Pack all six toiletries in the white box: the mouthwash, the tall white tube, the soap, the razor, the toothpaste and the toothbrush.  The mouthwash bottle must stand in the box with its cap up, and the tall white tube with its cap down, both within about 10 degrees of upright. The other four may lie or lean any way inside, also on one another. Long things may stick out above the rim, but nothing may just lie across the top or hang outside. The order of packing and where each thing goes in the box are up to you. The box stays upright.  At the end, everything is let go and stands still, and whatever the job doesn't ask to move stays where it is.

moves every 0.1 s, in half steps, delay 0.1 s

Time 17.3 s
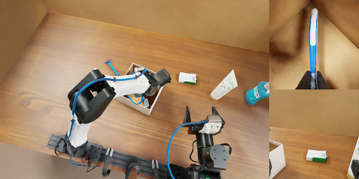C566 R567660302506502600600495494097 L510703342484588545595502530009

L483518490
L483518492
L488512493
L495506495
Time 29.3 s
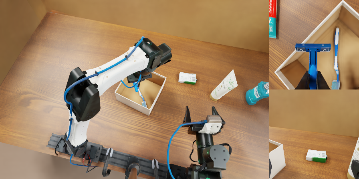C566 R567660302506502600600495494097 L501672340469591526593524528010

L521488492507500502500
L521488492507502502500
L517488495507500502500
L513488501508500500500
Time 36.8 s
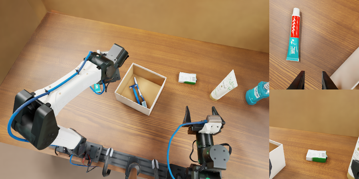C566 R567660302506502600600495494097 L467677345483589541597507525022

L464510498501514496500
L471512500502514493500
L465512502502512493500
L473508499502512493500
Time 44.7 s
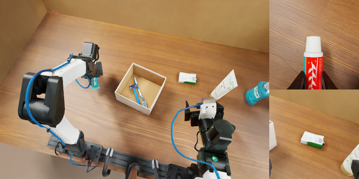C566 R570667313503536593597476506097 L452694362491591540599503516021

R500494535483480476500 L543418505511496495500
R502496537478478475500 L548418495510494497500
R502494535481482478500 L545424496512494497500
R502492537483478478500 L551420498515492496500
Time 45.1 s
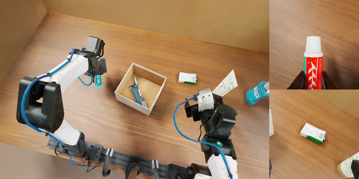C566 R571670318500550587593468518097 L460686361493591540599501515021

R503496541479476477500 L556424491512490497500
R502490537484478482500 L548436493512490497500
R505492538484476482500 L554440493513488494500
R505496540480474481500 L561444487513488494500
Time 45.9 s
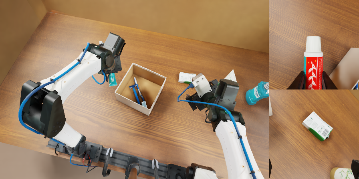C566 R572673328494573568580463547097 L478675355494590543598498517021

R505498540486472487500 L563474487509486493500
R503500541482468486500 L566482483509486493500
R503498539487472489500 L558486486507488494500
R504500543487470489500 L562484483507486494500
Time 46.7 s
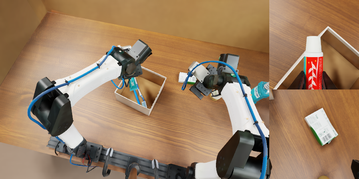C566 R575676338487588545561471574097 L499672349499589546597490522021

R509508556480458495500 L564488484509486489500
R510512557478456496500 L560488483507488488500
R506506542489466497500 L537488492506488492500
R506506542492466500500 L530486496506490492500
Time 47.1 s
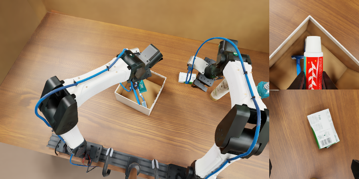C566 R577679347482594529545482587097 L509672346502588547596485525021

R503504532488468501500 L528488496507490494500
R505508538490470503500 L527488494507492494500
R503514532490472503500 L520488497507494496500
R501510527493476504500 L510488499506494498500
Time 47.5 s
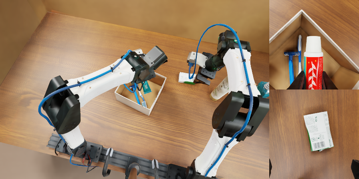C566 R578679351479596517533490594097 L512672345503588547595482527021

R501508527495478504500 L507488502506496498500
R500508521495482504500 L507488502506496498500
R500510521495482505500 L507488502506498498500
R501512518493482506500 L507488502506498498500
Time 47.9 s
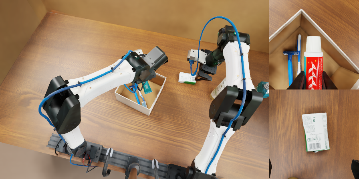C566 R578679354477597511525495597097 L512672345503588548594482528021

R501514518493484506500 L507490502
R498514515497488505500 L504492501
R498512509501492504500 L502494501
R497506503499496504500 L501496502
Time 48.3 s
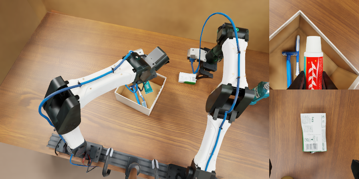C566 R579681356476597507519498598097 L512671345503587549594481528021

R496504501
R496506501
R496510501
R496512499
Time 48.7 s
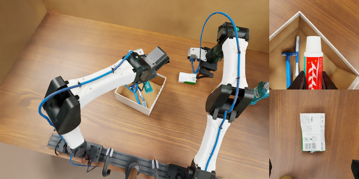C566 R579680356476597507519497598097 L513671345503587550594481528021

R496508501
hold
hold
hold
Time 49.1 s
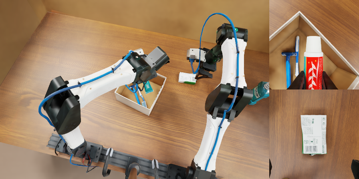C566 R578681356474596506518498598097 L513671345503587550594481528021

hold
L499514498500498500500
L501530498
L496550495
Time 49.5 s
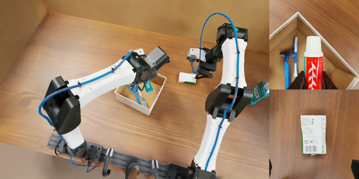C566 R578681356474596507518498598097 L514670347505585552593477528021

L489570489494498508500
L484580486493498510500
L486582487493498510500
L483592484493500510500
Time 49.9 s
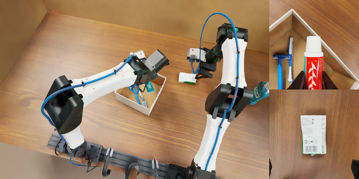C566 R578681356474596506518498598097 L515677347506585552593476528021

L483598484493500510500
L481602483493500510500
L479600483491500511500
L478578481491500513500
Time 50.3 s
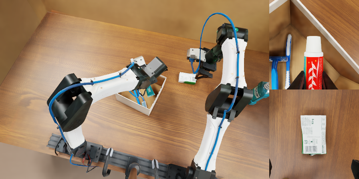C566 R578681356474596506518498598097 L515688347506585553593476528021

L481570483493500510500
L484564488494500508500
L482566486493500510500
L479564483491500511500
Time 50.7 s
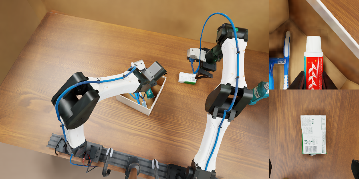C566 R578681356474596506518498598097 L516694347506585552593476528021

L479552485493500510500
L479548485493500510500
L479548485494500508500
L479550485494500508500
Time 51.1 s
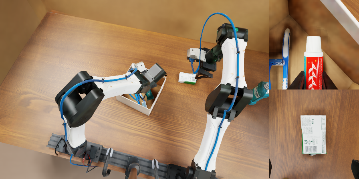C566 R578681356474596506518498598097 L516697348506585553593476528021

L477552484493500510500
L477552486493500510500
L477546484493498510500
L477540484493500510500
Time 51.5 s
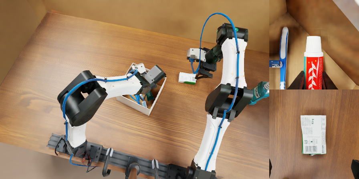C566 R578681356474596506518498598097 L516700348506585552593476528021

L477534484493500510500
L477534484493500510500
L477534484493500510500
L477534484492498508500
L480528487494500508500
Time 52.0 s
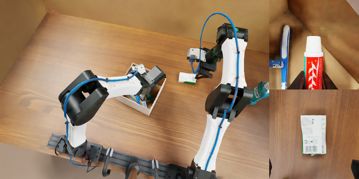C566 R578681356474596506518498598097 L515703347504586551593479529021

L487516491
L495506495
hold
hold
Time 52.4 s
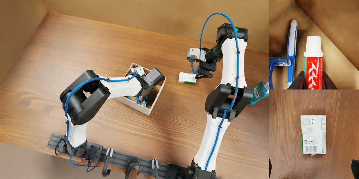C566 R578681356474596506518498598097 L514704346503587550594480529021

R500500500500500500495 L498502499500500500514
R500500500500500500495 L498502499500500500513
R500500500500500500493 L500500500500500500507
R500500500500500500495
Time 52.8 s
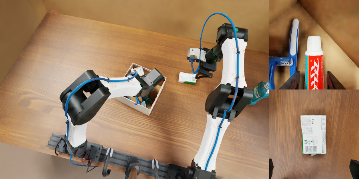C566 R578681356474596506518498598091 L513705345502587550594481529034

hold
hold
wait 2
R496518501 L506482507
R490534503 L511466511
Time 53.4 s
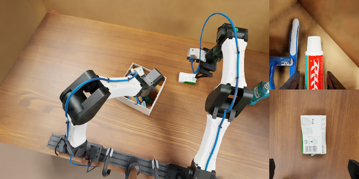C566 R579682357474596507518498598089 L513705345501587549594482529034

R482558497494500502500 L516440514
R478558496 L522418519505500495500
R477556498498502501500 L519404515506500492500
R472552495 L519390515509500489500
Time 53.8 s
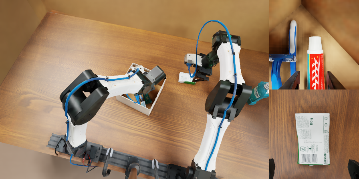C566 R578696357473596503519502598089 L512700345497589545595488530034

R470538498 L507380509511494487500
R473528499 L494378502508490485500
R478512502 L492396502508490485500
R480506503 L480408502508484485500
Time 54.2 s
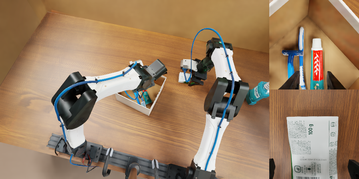C566 R577705357474596503519502598089 L510687343496589545594488532034

R480506503 L460416497507478488500
R481510505 L446414494507474488500
R482508501 L437420503508470485500
R482508497 L427432508507468488500
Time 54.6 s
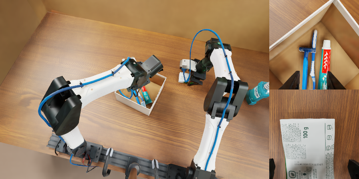C566 R576705358474596504519501598089 L501678341493589544590487541034

R482508497 L419448508506466490500
R482508497 L414462505504468493500
R482506497 L410472505503468495500
R482506497 L407476503503468495500
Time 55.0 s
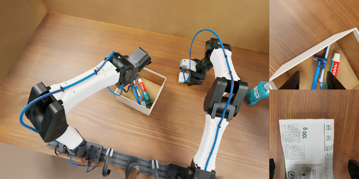C566 R576705358474596504519501598089 L488672342487589543582485556034

R484504496 L436482501503478495500
R491502498 L435484499503478497500
L427486500503476497500
R501494502 L409486501504472499500
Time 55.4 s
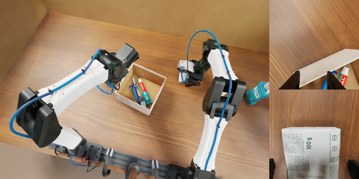C566 R574707357474596503519502598089 L477671343482589541574484566034

R501494502 L434484500506480498500
R501494502 L435486499506480498500
R500494500 L427488498504478499500
R501494502 L411488500504472499500
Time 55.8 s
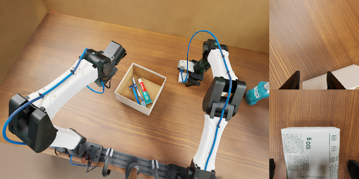C566 R574707357474596503519502598089 L465671344477589539565485575034

R500494500 L435488499504482499500
R501494502 L437490497504482501500
R501494502 L429492497504482501500
R501494502 L417490501507478502500
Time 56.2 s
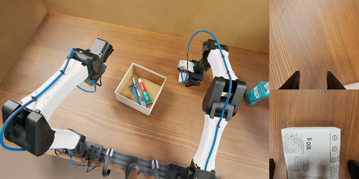C566 R574707357474596503519502598089 L453671344471589535554484583034

R501494502 L444488501506486500500
R501494502 L452488501506490500500
R501494502 L454488500506490500500
R501494502 L452490499506490500500
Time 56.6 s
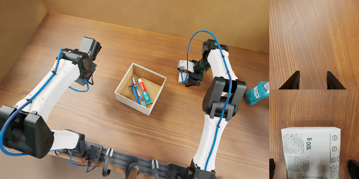C566 R574707357474596503519502598089 L443670344467588534546484587034

R501494502 L461490501506492500500
R501494502 L473490499504494501500
R501494502 L477490500504496501500
R502496501 L477490500506496500500
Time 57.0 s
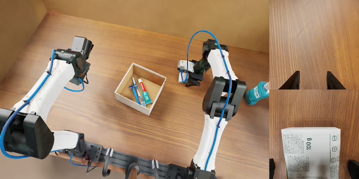C566 R574707357473596503519502598089 L438670344465588533542483589034

R502496501 L475490501506496500500
R501496502 L477490498504496501500
R501496502 L479490500504496501500
L479488500506496500500
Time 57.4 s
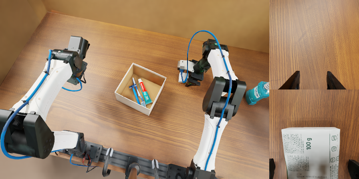C566 R574707357474596503519502598089 L435670345464588532539483591034

L484490500506498500500
L487490499
L493490498
L495490497
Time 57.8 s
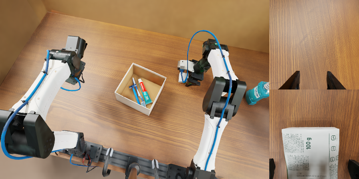C566 R574706357474596503519502598089 L433670345464588532538483591034

L496488499
L496490499
L496492499
L498496499
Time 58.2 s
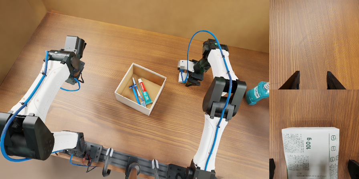C566 R574706357474596503519502598089 L433669345464587534538481591034

hold
hold
hold
R502500499500500500495
R502500499500500500495
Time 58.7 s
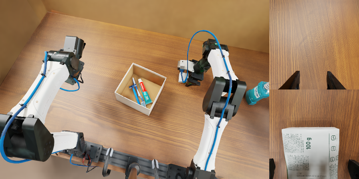C566 R574706357474596503519502598086 L433669345464587534538481590034

R500500500500500500490
R500498500500500500490
R500500500500500500490
R500500500500500500490
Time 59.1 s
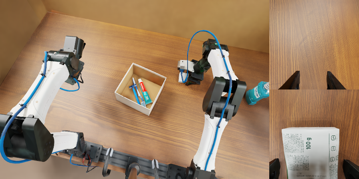C566 R574706357474596503519502598073 L433669345464587534538481590034

R500500500500500500490
R500500500500500500490
R502500499500500500490
R500500500500500500490
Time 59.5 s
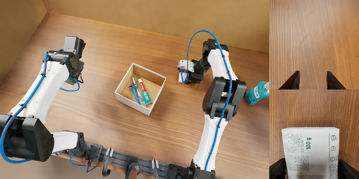C566 R574706357474596503519502598058 L433669345464587534538481590034

R500498500500500500490
R500500500500500500490
R500500500500500500490
R500500500500500500495
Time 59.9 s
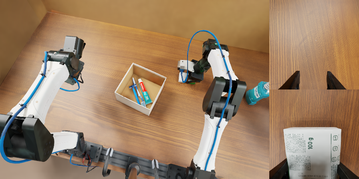C566 R574706357474596503519502598051 L433669345464587534538481590034

R502500499500500500495
R501480504500500500495
R503462510500500500505
R500438515502502499500
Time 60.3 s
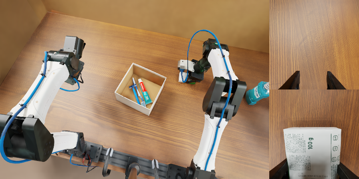C566 R574703358473596503519502598051 L433669345464587534538481590034

R498432515500504500500
R480426512496516501500
R463426517496528501500
R441444510490540503500
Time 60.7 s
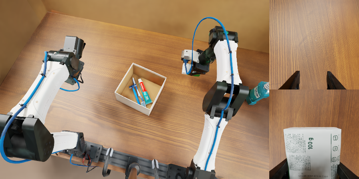C566 R573683360475596510524497597051 L433669345464587534538481590034

R424458505488548503500
R415474495487554504500
R414470481486558502500
R417460469491558498500
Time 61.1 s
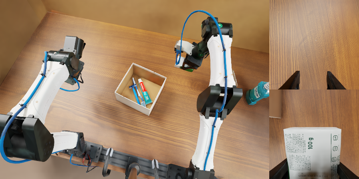C566 R560676360475596511544502590051 L433669345464587534538481590034

R420460468495556497500
R437476470493548498500
R441496467491548496500
R438510465490548494500
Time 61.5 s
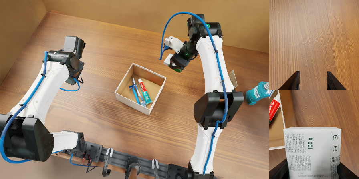C566 R547668356477596518562500578051 L433669345464587534538481590034

R440510465490544494500
R435506462495544495500
R436506464496546495500
R442510462495546495500
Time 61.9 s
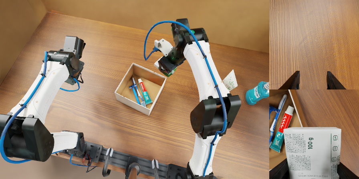C566 R535668350481596519575501566051 L433669345464587534538481590034

R438514463496546495500
R442518464496546495500
R449518467496544495500
R457516473498540494500
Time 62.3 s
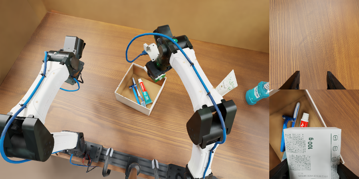C566 R522668344484597521585503552051 L433669345464587534538481590034

R467514478500536494500
R474514482500532494500
R480514487500528494500
R490512493500522494500
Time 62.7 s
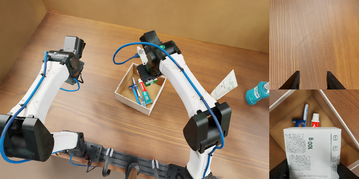C566 R516669341487597522591503540051 L433669345464587534538481590034

R492512494502518493500
R494512493502514493500
R492514492500514494500
R489512491500512494500
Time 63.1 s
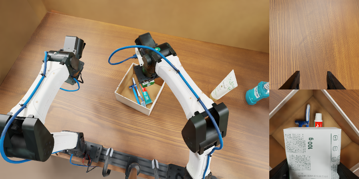C566 R513670339489597523594503535051 L433669345464587534538481590034

R490512493502514493500
R492512492502512493500
R496512495502510493500
R504510499502508493500
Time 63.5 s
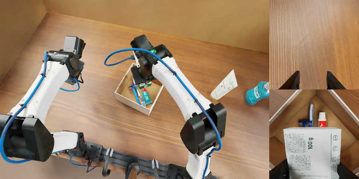C566 R511670338490597523595503531051 L433669345464587534538481590034

R506508500502506493500
R506508500502504493500
R506508500502504493500
R506508500502504493500
